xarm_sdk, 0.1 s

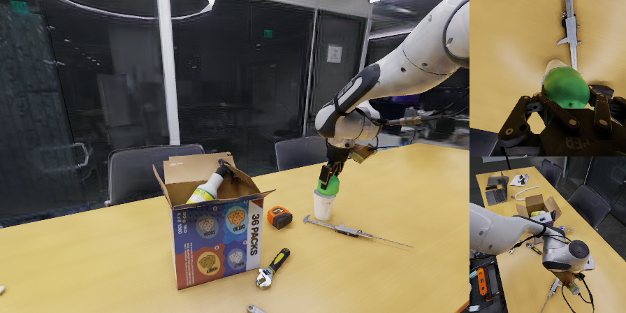R 677 -186 148, 13 3 -99, -34 94 -2, 74. Camera 84 459 529, 87 -38 -31, -40 -92 -1
arm.set_servo_cartesian([676.8, -186.3, 148.2, -178.9, 7.7, -159.8])
arm.set_gripper_position(709)

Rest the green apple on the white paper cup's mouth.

arm.set_servo_cartesian([689.2, -187.8, 140.1, -180.0, 8.8, -159.7])
arm.set_gripper_position(327)
